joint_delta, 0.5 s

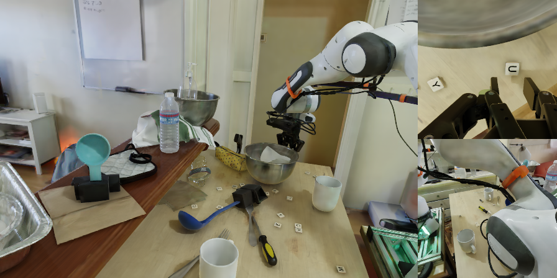R joints -36 37 -24 -98 19 131 61, 355 -564 49, -2 0 -100, 76 -65 -1, 36. Camera 416 598 514, 24 -91 -34, -96 -27 4

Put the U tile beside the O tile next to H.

R488503514504501506502501
